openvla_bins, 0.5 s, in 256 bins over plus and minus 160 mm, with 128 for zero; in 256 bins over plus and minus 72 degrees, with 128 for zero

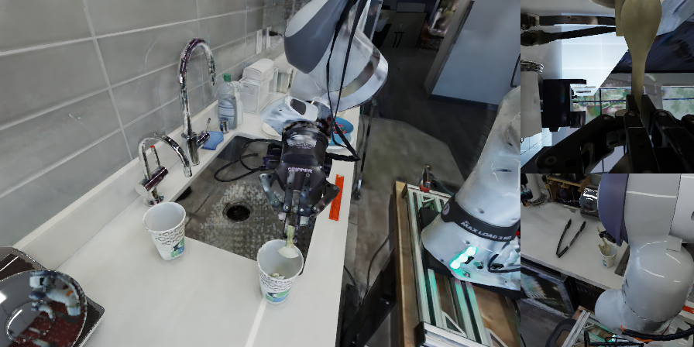R 46 88 381, -21 89 -41, 97 15 -17, 10. Camera 692, 6 -79 -61

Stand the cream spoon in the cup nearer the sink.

127 151 153 128 128 128 1
